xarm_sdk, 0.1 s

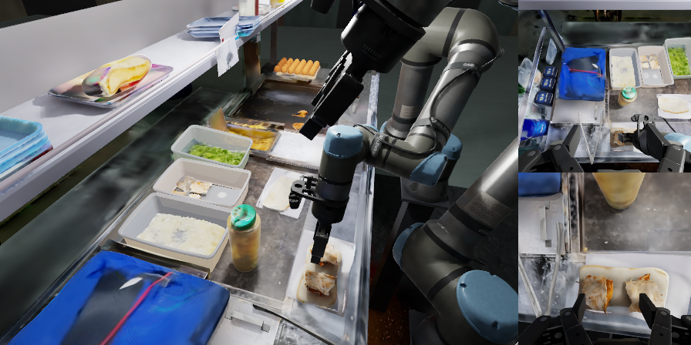R 336 224 112, 5 17 -98, 1 -99 -17, 74. L 375 332 526, 49 -1 -87, 0 -100 2, 88. Camera 321 747 740, 25 -76 -60, -95 -31 0
right.set_servo_cartesian([335.9, 224.4, 112.3, -170.3, -3.1, 0.3])
right.set_gripper_position(720)
left.set_servo_cartesian([375.4, 332.4, 525.8, 178.8, -29.0, 0.9])
left.set_gripper_position(850)

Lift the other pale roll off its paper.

right.set_servo_cartesian([352.2, 176.3, 145.8, -159.7, -2.7, -0.7])
right.set_gripper_position(525)
left.set_servo_cartesian([375.3, 332.1, 525.7, 178.8, -29.0, 0.9])
